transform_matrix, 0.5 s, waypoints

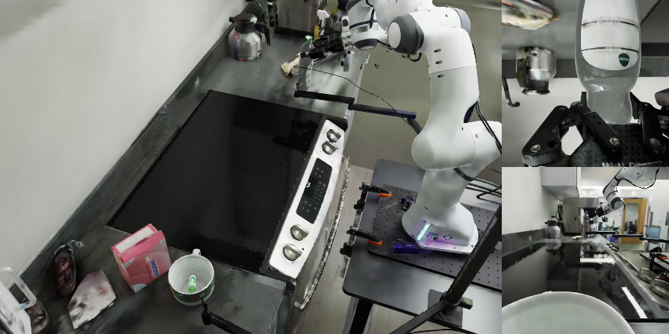R 572 -576 191, 90 4 -42, -3 100 2, 56. Camera 207 980 1084, 26 -67 -70, -93 -36 0
matrix: -0.425 -0.030 0.905 0.572 0.006 0.999 0.036 -0.576 -0.905 0.021 -0.424 0.191; gripper: 0.056

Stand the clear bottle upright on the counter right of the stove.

matrix: -0.427 -0.008 0.904 0.571 -0.004 1.000 0.007 -0.587 -0.904 -0.001 -0.427 0.170; gripper: 0.016
